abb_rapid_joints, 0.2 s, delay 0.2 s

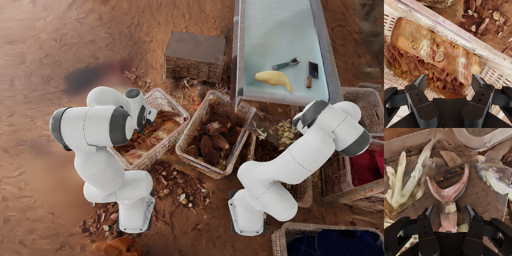R joints -49 35 2 -125 4 166 -68, 389 -698 303, 9 -5 -99, -48 -88 0, 47. L joints 7 3 -8 -156 1 159 59, 400 277 400, -1 0 -100, -96 27 0, 70. Camera -183 8 1537, 46 0 -89, 2 -100 1
T_ROB_R: MoveAbsJ [-48.8,35.4,1.9,-125.2,4.4,166.2,-67.7], vmax, fine, tool0;
T_ROB_R: g_MoveTo 47.2;
T_ROB_L: MoveAbsJ [7.2,2.7,-8.3,-156.1,0.6,158.6,59.4], vmax, fine, tool0;
T_ROB_L: g_MoveTo 70.1;

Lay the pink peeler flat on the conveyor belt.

T_ROB_R: MoveAbsJ [-48.9,35.5,1.9,-125.1,4.4,166.0,-67.8], vmax, fine, tool0;
T_ROB_R: g_MoveTo 7.2;
T_ROB_L: g_MoveTo 70.2;
